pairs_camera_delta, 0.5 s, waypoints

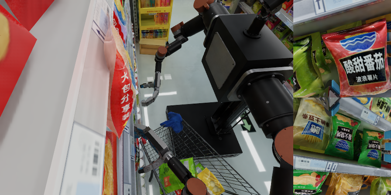R -37 -56 1205, -100 4 8, 4 -59 81, 139, tips -101 -35 149, -161 -197 129, -134 -218 126, -104 -235 124. L -52 274 701, -83 54 -13, -55 -78 30, 136, tips -103 38 147, -153 198 131, -123 215 130, -89 225 131. Camera 583, 0 -57 -83

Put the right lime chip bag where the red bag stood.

R: rotation rx=+0.0 ry=+0.0 rz=+0.1 grip=+1 thumb thumb_x=+0 thumb_y=-1 thumb_z=+0 middle middle_x=+0 middle_y=+0 middle_z=+0 ring ring_x=+0 ring_y=+0 ring_z=+0 | L: position x=+35 y=-7 z=+4 rotation rx=+1.6 ry=+0.6 rz=+4.1 grip=+7 thumb thumb_x=+0 thumb_y=+0 thumb_z=+0 index index_x=-2 index_y=+3 index_z=-2 middle middle_x=-2 middle_y=+3 middle_z=-2 ring ring_x=-2 ring_y=+4 ring_z=-2
